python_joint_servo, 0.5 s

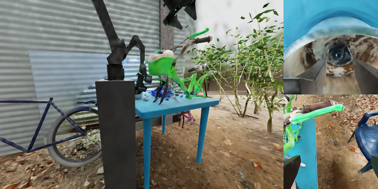R joints 0 69 73 -44 0 0, 348 -211 458, 76 0 -65, -1 -100 0, 86. L joints -4 129 40 -15 4 -15, 188 184 22, -25 -4 -97, 19 -98 -1, 33. Camera -13 -641 205, 29 94 -19, 96 -29 0
right.servo_j([-0.001, 1.206, 1.268, -0.772, 0.003, 0.005])
right.gripper.move(0.086)
left.servo_j([-0.077, 2.254, 0.698, -0.264, 0.062, -0.265])
left.gripper.move(0.033)

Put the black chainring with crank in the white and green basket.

left.servo_j([-0.078, 1.975, 0.689, -0.526, 0.061, -0.271])
left.gripper.move(0.034)
